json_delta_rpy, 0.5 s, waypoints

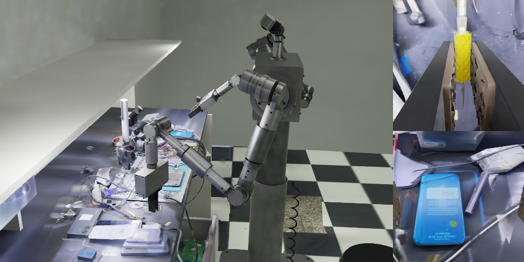R 367 -454 128, 77 -2 -63, -3 -100 0, 78. L 382 408 39, 0 -1 -100, -35 -94 0, 9. Camera 36 1767 843, 13 -93 -34, -99 -14 0

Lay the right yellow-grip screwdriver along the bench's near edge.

{"right": {"position": {"x": 0.0, "y": -0.2, "z": -0.1}}, "left": {"position": {"x": -11.4, "y": 0.2, "z": 1.7}, "rotation": {"roll": 0.3, "pitch": -0.1, "yaw": -15.0}, "grip": 0.00}}
